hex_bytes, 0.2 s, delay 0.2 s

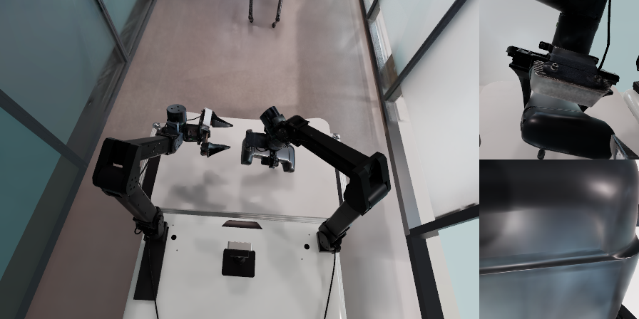R 108 809 470, -19 94 27, 10 -26 96, 79. L -33 731 476, 100 7 -6, -6 -2 -100, 87. Camera 920, 1 88 47, 100 -1 0

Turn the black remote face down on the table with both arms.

8007B79077D06B77CD8F0800800800800800800001
